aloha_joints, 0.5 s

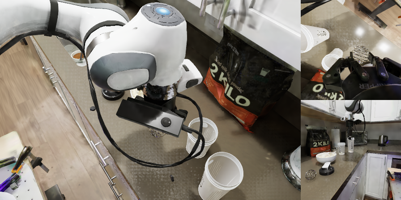R joints -8 -1 -10 -118 1 119 -50, 524 -176 191, 1 -1 -100, -53 85 -2, 51. Camera 308 -428 728, 37 50 -78, 81 -59 1
[-0.146, -0.009, -0.180, -2.059, 0.012, 2.079, -0.871, 0.57]

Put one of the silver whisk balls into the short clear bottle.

[-0.211, 0.434, -0.185, -1.451, 0.098, 1.890, -0.990, 0.46]
